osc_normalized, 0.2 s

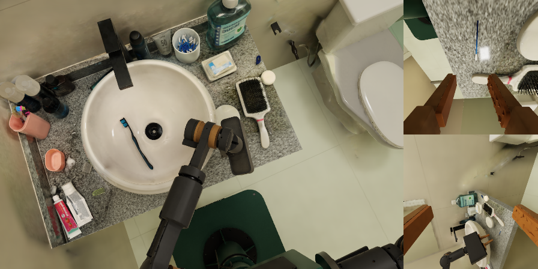R 184 -492 296, 92 1 -38, -38 0 -92, 72. L 381 -140 94, -6 -24 -97, 99 -16 -2, 28. Camera 314 16 1122, 15 -6 -99, -37 -93 0

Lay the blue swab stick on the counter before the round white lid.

done
